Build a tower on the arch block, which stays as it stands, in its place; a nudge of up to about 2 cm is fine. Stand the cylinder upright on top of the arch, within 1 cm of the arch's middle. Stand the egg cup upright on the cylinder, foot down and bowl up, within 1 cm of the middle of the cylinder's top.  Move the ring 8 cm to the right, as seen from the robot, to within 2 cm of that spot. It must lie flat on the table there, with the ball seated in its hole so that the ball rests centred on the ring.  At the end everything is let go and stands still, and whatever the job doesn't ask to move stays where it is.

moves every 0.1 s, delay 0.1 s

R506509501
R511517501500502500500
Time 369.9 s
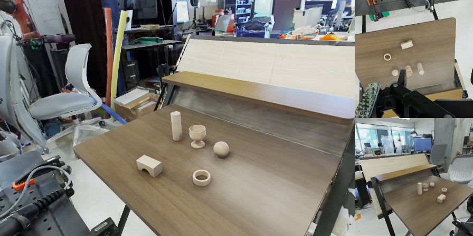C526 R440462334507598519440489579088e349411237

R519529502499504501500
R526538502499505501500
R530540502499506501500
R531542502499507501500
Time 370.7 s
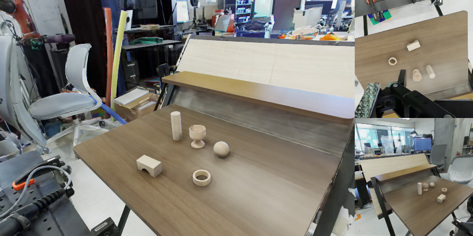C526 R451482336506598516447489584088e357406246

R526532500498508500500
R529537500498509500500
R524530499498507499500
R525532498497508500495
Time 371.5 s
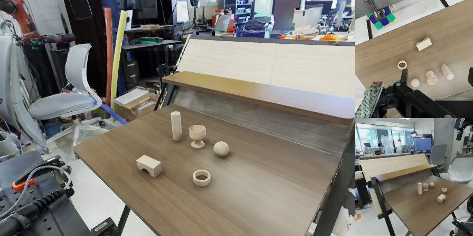C526 R463501337505599513460490591083e369401258

R528532500497509500500
R531535501497510500500
R527527501497508500500
R528529502497508500500
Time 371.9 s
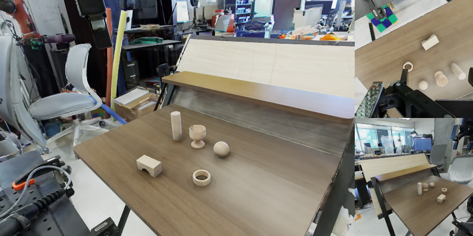C526 R469511337504599511467491594083e377400264

R530531503497509500500
R533535503497510500500
R528527503497508500500
R529530503497508501495
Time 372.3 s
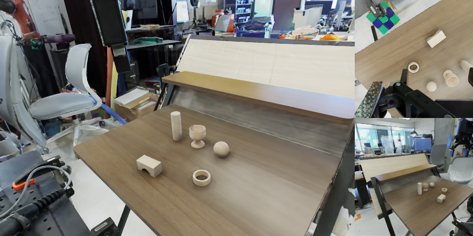C526 R475520338504600508475493596083e386401270

R531532503497509501495
R534536503497510500500
R529528502497508500500
R529531502497507500500
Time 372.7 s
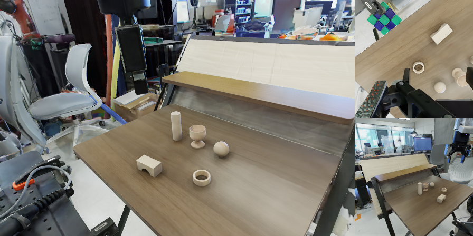C526 R481530338502600506483494598078e396403277

R531533503497508500500
R533537503497509500500
R528529502498507500500
R528532502498507500500
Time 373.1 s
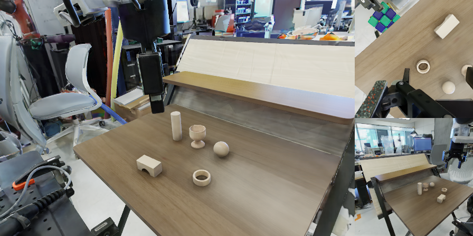C526 R487539339501600504490496599078e405407283

R529535502498507500500
R531539502498508500500
R526531501498506500500
R526534502498506500500
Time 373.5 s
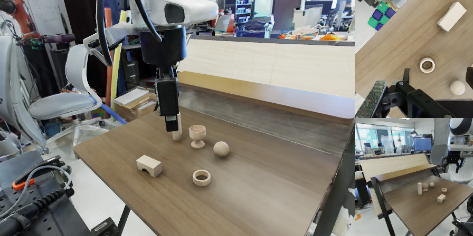C526 R492547340501600503495497600078e413411287

R526536503498506500500
R527541503498506500500
R523533502498505499500
R521534502499504499500
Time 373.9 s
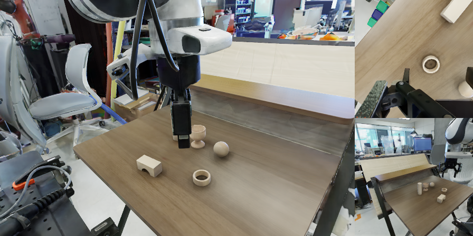C526 R498558340499600501500499600078e421417292

R519532502499503499500
R517530501499503499500
R516527501499503499500
R515524501
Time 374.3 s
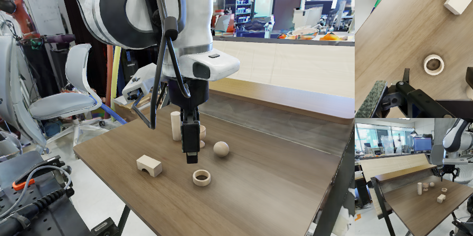C526 R502568340499600500503500600078e427424296

R512516501
R510513500
R509511500
R508510499
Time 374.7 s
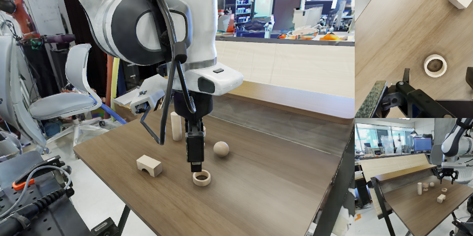C526 R503574341499600500503500600078e430428298

R507511499
R507511499
R507511499
R507510499
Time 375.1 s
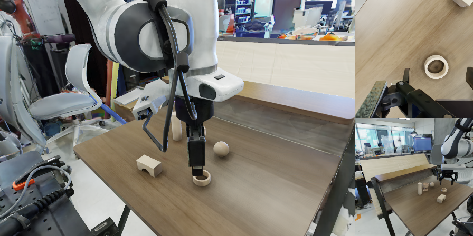C526 R504576341499600500503500600078e432430299

R506507499
R506504499
R506502499
R506501499
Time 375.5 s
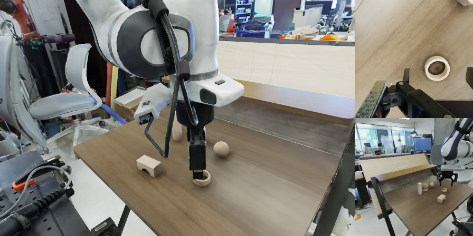C526 R504578341499600500503500600078e433431300

R505501499
R504501499
R503501499
hold
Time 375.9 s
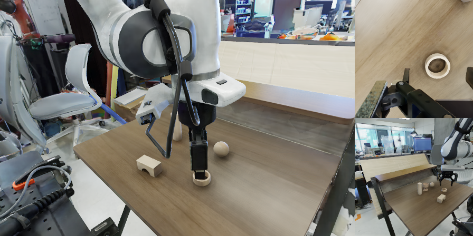C526 R505578341500600500504500600078e433431300

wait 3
R500507502
R501513503
R502517504
R502514504
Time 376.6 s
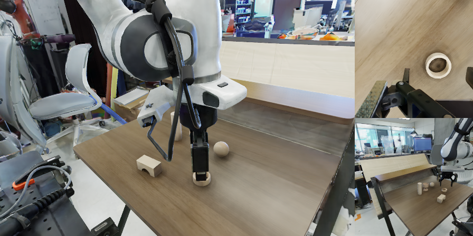C526 R506579341500600500505500600078e434432300

R501513504
R501510504
R500509504
R500509505
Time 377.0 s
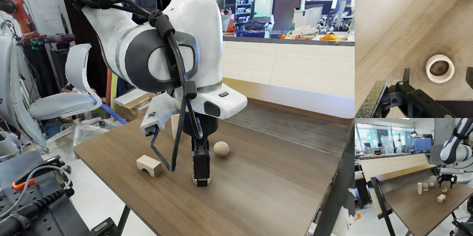C526 R506584341500600499505500600078e435435301

R500510505
R500510505
R499508505
R499505504
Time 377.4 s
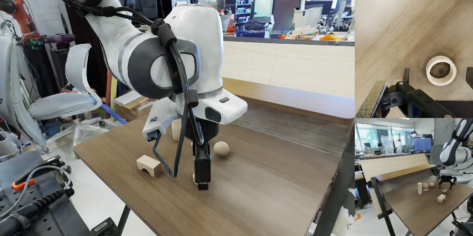C526 R507587341500600499505501600078e437437302

R499502504
R498500504
R498499504
R498499504
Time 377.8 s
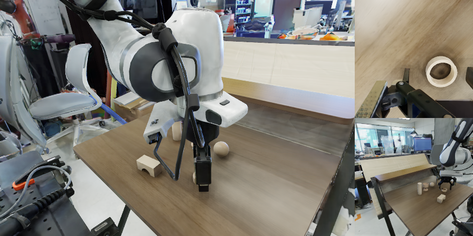C526 R507587341500600499505501600078e437438302

R497499504
R497500503
R498500502
hold
hold
